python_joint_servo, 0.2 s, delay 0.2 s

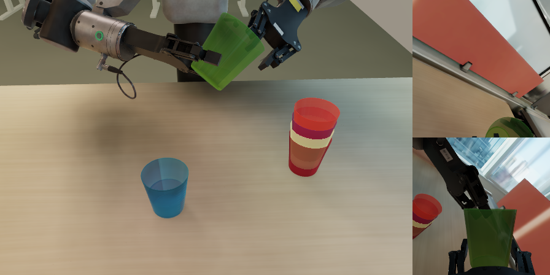R joints 24 16 -18 -83 -10 -16 50, 533 29 249, 43 90 -13, 72 -25 65, 63. L joints -18 47 35 -116 -98 8 22, 521 92 263, 81 -53 -24, -22 -66 72, 25. Camera 941 3 437, -79 2 -61, 3 100 -1
right.servo_j([0.415, 0.275, -0.321, -1.455, -0.173, -0.281, 0.867])
right.gripper.move(0.063)
left.servo_j([-0.311, 0.817, 0.606, -2.022, -1.714, 0.132, 0.386])
left.gripper.move(0.025)

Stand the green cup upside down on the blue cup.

right.servo_j([0.415, 0.275, -0.321, -1.455, -0.174, -0.280, 0.867])
right.gripper.move(0.042)
left.servo_j([-0.278, 0.858, 0.584, -2.061, -1.731, 0.121, 0.383])
left.gripper.move(0.026)
